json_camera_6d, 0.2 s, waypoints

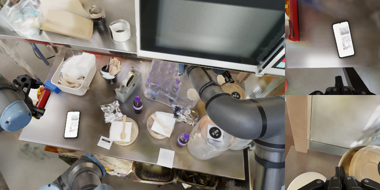R 508 -79 1120, 67 52 53, -7 76 -65, 4. L -432 87 814, 0 43 90, 98 16 -8, 0. Camera 1040, 0 -45 -89
{"right": {"position": [0.508, -0.079, 1.120], "rotation": [0.740, -0.396, -0.545, -0.071, 0.759, -0.647], "gripper": 0.004}, "left": {"position": [-0.432, 0.087, 0.814], "rotation": [0.174, -0.891, 0.420, 0.985, 0.155, -0.078], "gripper": 0.000}}

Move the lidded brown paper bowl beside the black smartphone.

{"right": {"position": [0.496, -0.080, 1.109], "rotation": [0.726, -0.457, -0.514, 0.020, 0.761, -0.649], "gripper": 0.000}, "left": {"position": [-0.432, 0.087, 0.814], "rotation": [0.174, -0.891, 0.420, 0.985, 0.155, -0.078], "gripper": 0.000}}
